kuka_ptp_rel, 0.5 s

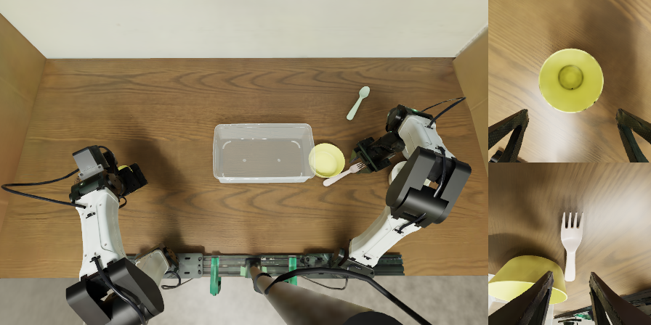R joints -22 117 81 -69 -13 38, 304 -334 56, -15 30 -94, -88 -47 0, 39. L joints 29 71 45 -44 -1 -2, 228 383 111, 28 18 -94, 53 -85 -1, 92. Camera 32 31 911, 32 0 -95, 0 -100 0

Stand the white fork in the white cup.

R: PTP_REL {A1 0.43, A2 2.86, A3 -3.79, A4 6.68, A5 -0.28, A6 1.04}
R: GRIP(38.0)
L: PTP_REL {A1 0.52, A2 9.60, A3 -0.35, A4 10.10, A5 0.69, A6 0.54}
L: GRIP(92.5)
